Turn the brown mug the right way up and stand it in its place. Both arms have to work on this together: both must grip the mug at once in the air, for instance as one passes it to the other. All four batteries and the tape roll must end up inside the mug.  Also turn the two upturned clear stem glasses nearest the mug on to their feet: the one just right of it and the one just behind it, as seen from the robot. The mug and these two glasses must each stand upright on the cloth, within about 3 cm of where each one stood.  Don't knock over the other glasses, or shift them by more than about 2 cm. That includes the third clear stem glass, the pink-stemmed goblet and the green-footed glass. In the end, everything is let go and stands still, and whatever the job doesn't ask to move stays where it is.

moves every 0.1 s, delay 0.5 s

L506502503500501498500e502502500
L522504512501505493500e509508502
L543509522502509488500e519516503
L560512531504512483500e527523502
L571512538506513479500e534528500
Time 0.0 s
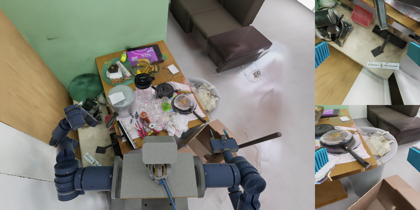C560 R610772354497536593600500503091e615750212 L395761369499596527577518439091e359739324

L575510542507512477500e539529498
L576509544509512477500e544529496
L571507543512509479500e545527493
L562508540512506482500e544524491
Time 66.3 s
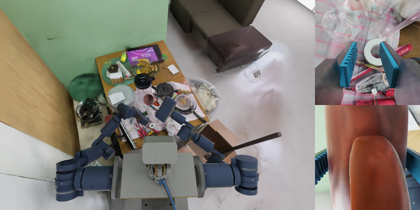C560 R493743399421501562453563439074e602771309 L491807387557582507551471419026e412760324

L504511498
L504512498
L504512499
L505512499
L506512499
L504509499
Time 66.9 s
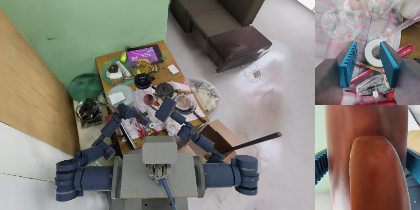C560 R493743399421501562453563439074e602771309 L492809387557582507551471419026e413761323

L503509498
L504512498
L503508499
L501505499
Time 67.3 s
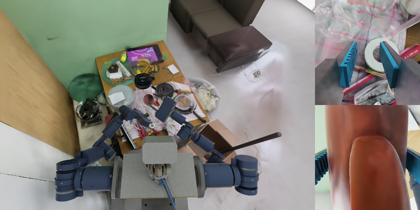C560 R493743399421501562453563439074e602771309 L494815387557582507551471419026e414762322

L500506498
L500504498500500501481
L500501500501500501481
L500501500500500500493
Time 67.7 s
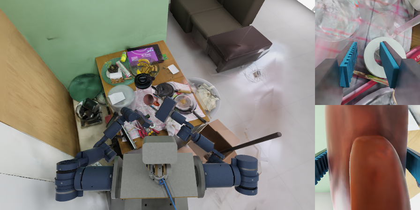C560 R493743399421501562453563439074e602771309 L495818386557582507551471419026e415762321

L500500500500500500494
L500500500500500500494
L498495502
L497489504
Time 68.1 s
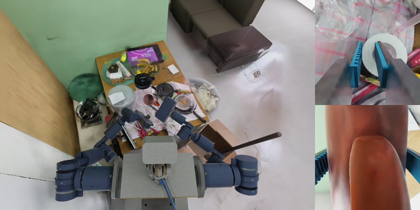C560 R493743399421501562453563439074e602771309 L496819386557582508551472419014e416763321

L490483506
L484479507
L485482506
L487485504
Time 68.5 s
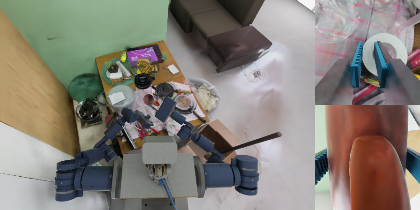C560 R493743399421501562453563439074e602771309 L495819386557582508551472419014e415762321

L493492502
hold
hold
hold
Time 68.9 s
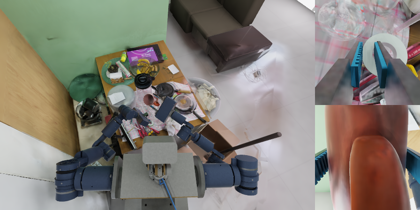C560 R493743399421501562453563439074e602771309 L490812389557582508551472419014e413761323

L498490498501498500490
L495480497503496501490
L491468495505495501490
L488458494505494501490
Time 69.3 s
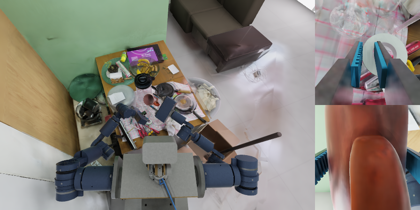C560 R493743399421501562453563439074e602771309 L488809389557582508551472419014e411761324

L487452493506493502490
L486449494507493502490
L485450493507493502490
L486448493508493501490
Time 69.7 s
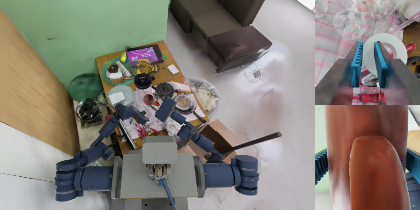C560 R493743399421501562453563439074e602771309 L486800388556582514556476421014e410762323

L487448493508493501490
L487448494507492501490
L487448495507492502490
L487448494507493502490
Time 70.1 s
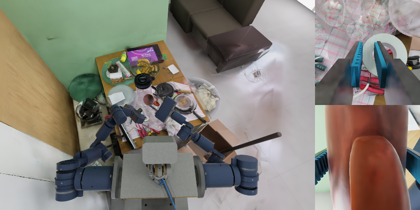C560 R493743399421501562453563439074e602771309 L480779385551581528565484426014e410761323

L497447500506494501490
L507448507505495501490
L521454515503498500490e512456525
L530461521e508455522
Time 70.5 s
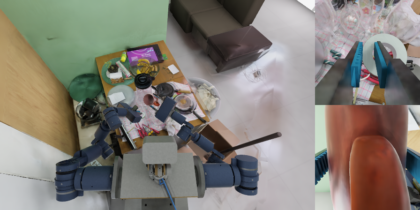C560 R493743399421501562453563439074e602771309 L474757382545579542574494433014e414755329

L525471519
L521478515
L511488508
L503496501e496493504
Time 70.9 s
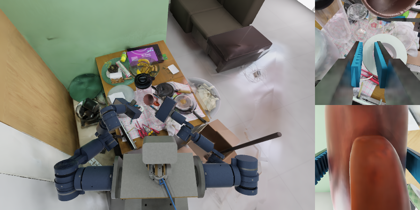C560 R493743399421501562453563439074e602771309 L477736384540577550579499438013e421741338

Le494497503
hold
hold
hold
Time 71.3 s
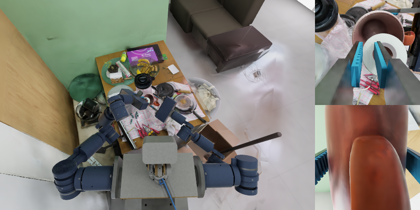C560 R493743399421501562453563439074e602771309 L485726391540576550579499438013e424729343

L502505503
L503510505
L503512506501500501490
L502507504
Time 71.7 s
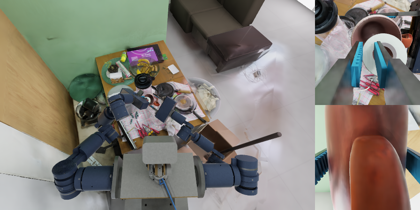C560 R493743399421501562453563439074e602771309 L485726391540577550579499438013e423728344

L503507504e493501502
L505510506e492502501
L505510507
L505510507
L504509505
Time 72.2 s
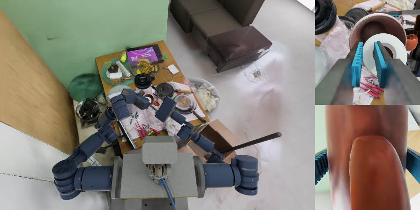C560 R493743399421501562453563439074e602771309 L486730393540577551579500438013e422730344

L505509505
L506510507
L506511507
L503506504
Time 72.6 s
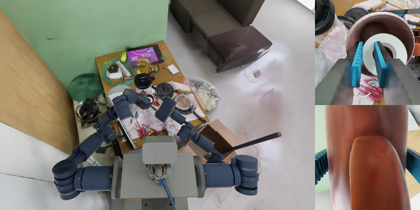C560 R493743399421501562453563439074e602771309 L488734396540576551579500438013e421731343

L502505503
L504507504
L504504501500500500514
L504501498500500500509
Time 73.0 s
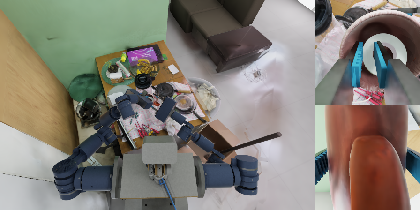C560 R493743399421501562453563439074e602771309 L491738399540576551579500438013e421733343

L499494495
L494487492
L490481487
L487477484
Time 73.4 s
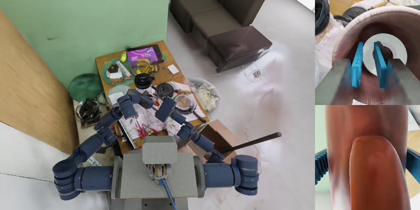C560 R493743399421501562453563439074e602771309 L492741399540577551578500438019e421733342

L487477485
L489479486e496486506
L495488493500500500513e495491504
L498497499500500500513
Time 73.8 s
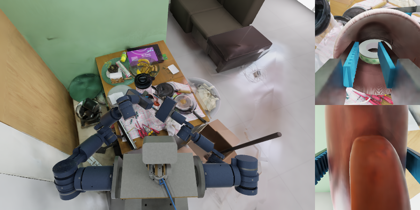C560 R493743399421501562453563439074e602771309 L490736396539576551579501438022e421732343

hold
hold
hold
hold
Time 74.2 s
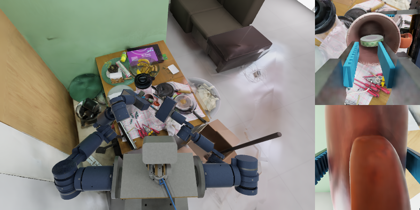C560 R493743399421501562453563439074e602771309 L486727391540576551579500438032e421728345

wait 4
L497505497500498501500e500505498
L487518490501493503500e501516494
L477530479501488503500e501529489
L472534470501486501500e501536484
L471533466500486499500e502537481
L475526468499488497500e502531482
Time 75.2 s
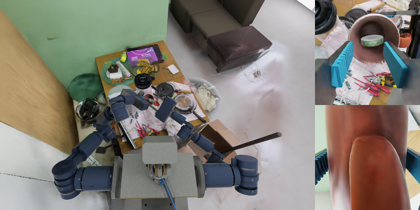C560 R493743399421501562453563439074e602771309 L485728390539576551579500439035e421730344

L485516478499493497500e502519488
L494507492e501507495
hold
hold
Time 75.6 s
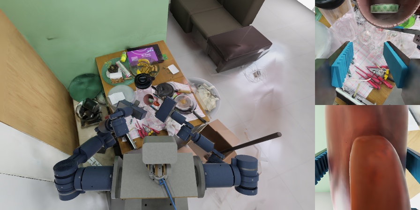C560 R493743399421501562453563439074e602771309 L474741378527576559590502456035e421740339

hold
hold
L501502502499498500500e502500500
L504508508498494499500e502503497
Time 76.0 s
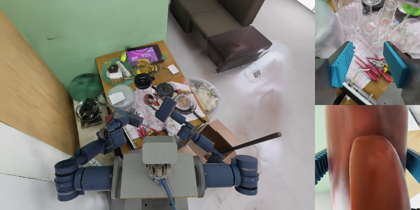C560 R493743399421501562453563439074e602771309 L471745373525576560593500462035e421747335

L506516516497490497500e500508494
L507525524497486496500e499511492
L506534530497483497500e500514489
L503542534498481498500e501515487
L499548535499481498500e500516486
L495555534499482500500e500517485
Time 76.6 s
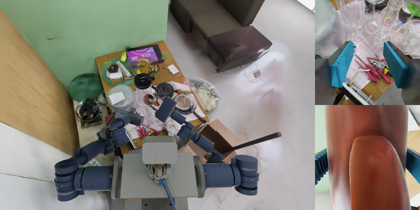C560 R493743399421501562453563439074e602771309 L472749376520577560596497471035e422748334

L490560531500483502500e501516485
L487560526501485503500e500515484
L485559520501488504500e500514485
L486554513501492504500e500512486
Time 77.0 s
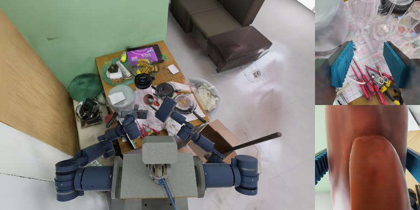C560 R493743399421501562453563439074e602771309 L473767391507579562600493499035e422754329

L487547508501494504500e500510488
L490535505500496503500e500507491
L494520502e500504495
L498507500e499502498
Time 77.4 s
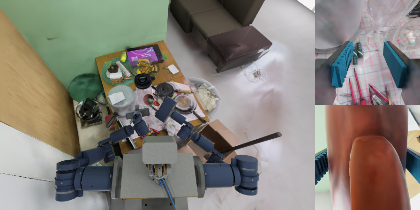C560 R493743399421501562453563439074e602771309 L467792403489578562597496522035e422760322

hold
hold
hold
hold
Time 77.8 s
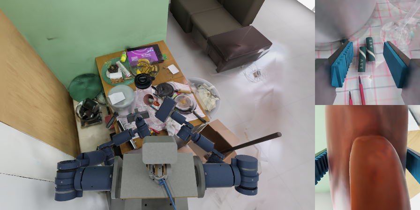C560 R493743399421501562453563439074e602771309 L463808405482577561596500528035e422764318

L500505501
L500511503
L500510502e507506490
L499510502e508507487
L499513503
L499513503
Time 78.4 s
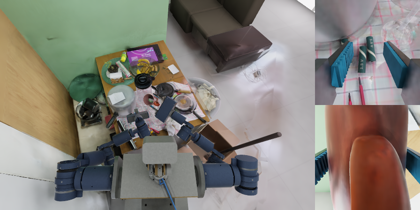C560 R493743399421501562453563439074e602771309 L463809405482577561596500528035e423764317

L499512504
L499511504
L499509503e504503494
L499506502e505503494
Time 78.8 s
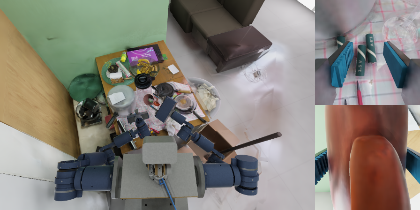C560 R493743399421501562453563439074e602771309 L462814406482577561596500528035e424766315

L500504501501500500464
L500501501501500500464
L500500500500500500475
L500500500500500500475
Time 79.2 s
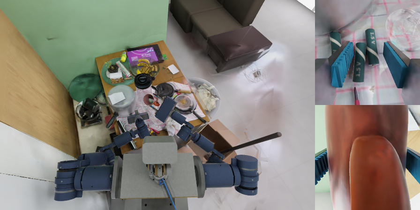C560 R493743399421501562453563439074e602771309 L461819408482577561596500529035e424766315

L500500500500500500475
L500494499
L500489499
L501484495
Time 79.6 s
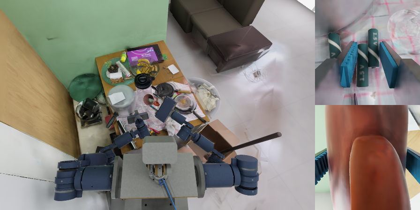C560 R493743399421501562453563439074e602771309 L461820408482576562596500528025e425767313

L503478491
L503480492
L502485493
L501493496
hold
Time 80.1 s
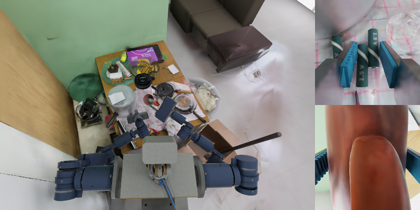C560 R493743399421501562453563439074e602771309 L462815408482576562596500528025e425767313

hold
hold
L497492495
L493484490
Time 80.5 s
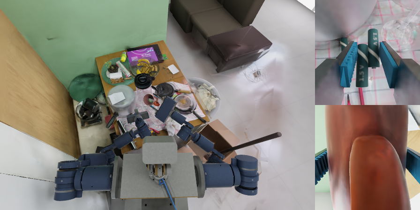C560 R493743399421501562453563439074e602771309 L463809405482577562596499528025e426767313

L492477487
L490474485
L494468484500506500490
L499462483500512500490e498504494
L505464485500515500490e501502496
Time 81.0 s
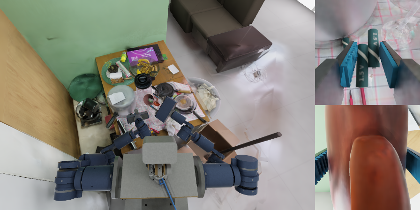C560 R493743399421501562453563439074e602771309 L462805403482577562596499528025e426767312

L508465487500516499490
L508465487500517499490
L509465487500517500490
L509465488500517500490e507492510
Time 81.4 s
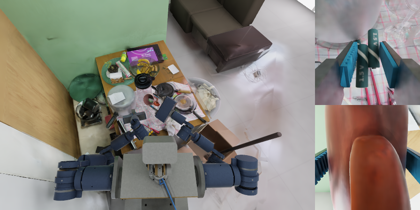C560 R493743399421501562453563439074e602771309 L459791396488576563598500518025e424768311

L509464488500517499490e509490510
L509464487500516499490
L509464487500517500490
L509464488500517500490
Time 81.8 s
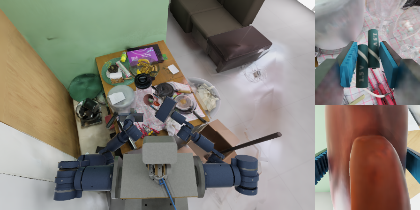C560 R493743399421501562453563439074e602771309 L463775390505576564600500492025e423767313

L509463488500517500490
L513460490500517500490
L516457492501517499490e503465529
L523457502501512499490e501460531
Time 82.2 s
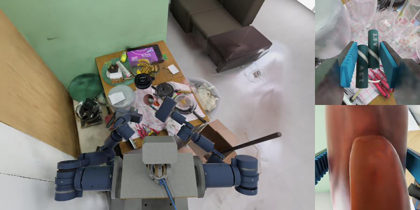C560 R493743399421501562453563439074e602771309 L467760384521577560594500466025e426761319

L529458513500507500490
L532462518500504500490
L532467521e502460519
L521485516e488477516
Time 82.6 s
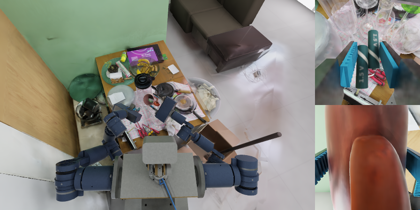C560 R493743399421501562453563439074e602771309 L473743380537576553582500443025e431749329

L509502510
L507508508
L508508508e487499505
L507507508e484497507
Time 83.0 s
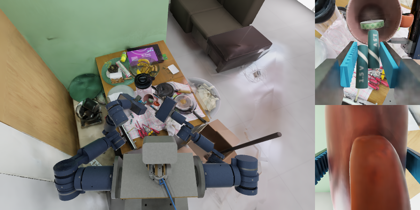C560 R493743399421501562453563439074e602771309 L486728387540577550578500438025e433735338

L506508507
L506510507
L506511507
L504508505e490500503
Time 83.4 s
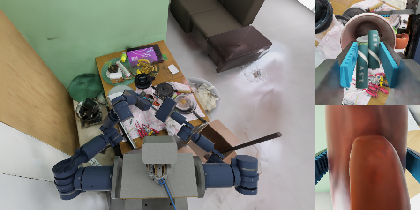C560 R493743399421501562453563439074e602771309 L489730391540577550578500438025e430731341

L503507504e489499504
L504507505
L503504503500500500514
L501501501500500500508
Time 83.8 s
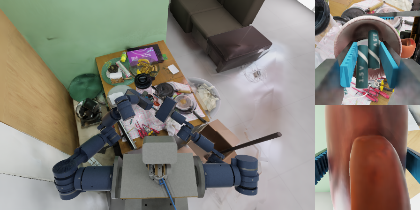C560 R493743399421501562453563439074e602771309 L492734394540577550578500438025e426731342

hold
hold
hold
hold
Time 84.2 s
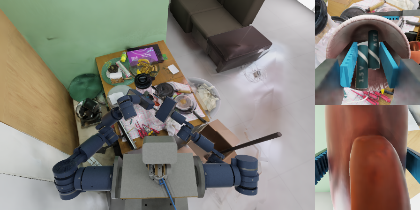C560 R493743399421501562453563439074e602771309 L493737396540577550578500438030e424732342

hold
L495492494
L491483489
L488478486500500500492
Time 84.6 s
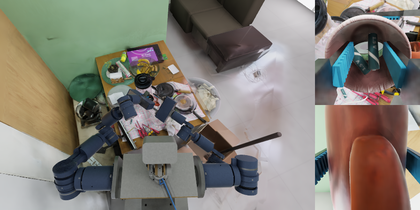C560 R493743399421501562453563439074e602771309 L493736396540577550578500438034e424731343

L487475484500500500492e495484507
L493486491e494489505
L498497498
hold
hold
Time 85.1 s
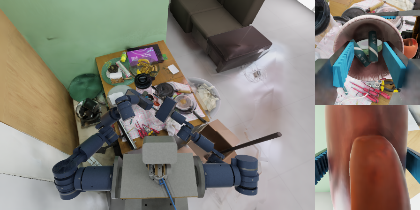C560 R493743399421501562453563439074e602771309 L490731392540577550578500438028e424729343

L495505497500497500500e499504499
L485517489499491502500e497513496
L474529479499486503500e495522493
L467535472499483502500e493529490
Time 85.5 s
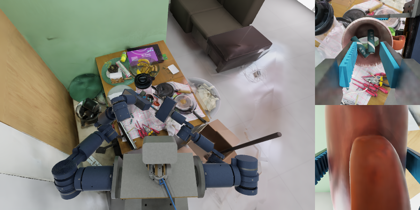C560 R493743399421501562453563439074e602771309 L488726390540576550578500438027e423727344

L466535469498482500500e493529488
L471528471498485498500e495525489
L482517481499491499500e497516492
L493507492e499507497
L499502499
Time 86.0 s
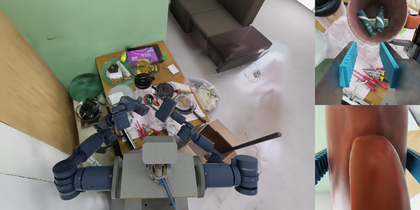C560 R493743399421501562453563439074e602771309 L479737381528578556589501455026e421734342

hold
hold
hold
L500502502500499499500e499501500
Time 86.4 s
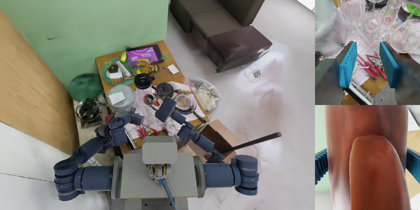C560 R493743399421501562453563439074e602771309 L471745372520579558595499468026e420741339

L502509506498495499500e498503499
L504519513496490499500e498504498
L504528519496487499500e497507496
L503537523496483499500e496509495
L500545526496480499500e496509495
L495552529496480500500e496510494
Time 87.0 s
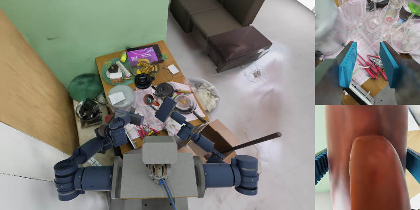C560 R493743399421501562453563439074e602771309 L471747374518579558596498472026e419742338

L490557529497479501500e496511493
L485560527498479502500e496510493
L480559524499481502500e495510494
L476555521500483502500e495510494
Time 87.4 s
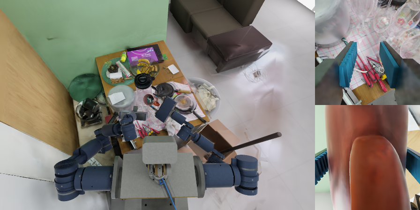C560 R493743399421501562453563439074e602771309 L471763384505583556600495498026e418746337

L475551517500485503500e496509494
L477542511501489503500e497507495
L482531507501492502500e496506496
L489518504500495501500e499503498
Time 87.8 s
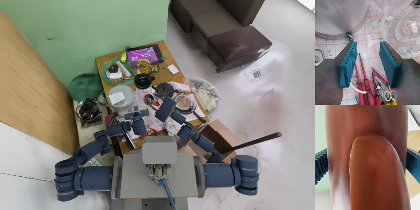C560 R493743399421501562453563439074e602771309 L465788396487585552595497530026e416750334

L496506502e499501499
hold
hold
hold
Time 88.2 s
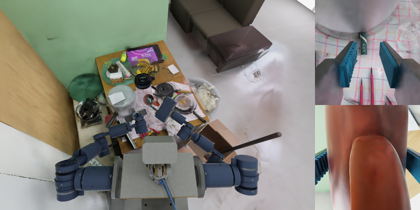C560 R493743399421501562453563439074e602771309 L455807401474583549588500547026e415753332

hold
L500506501
L500512503
L499511503e506511489
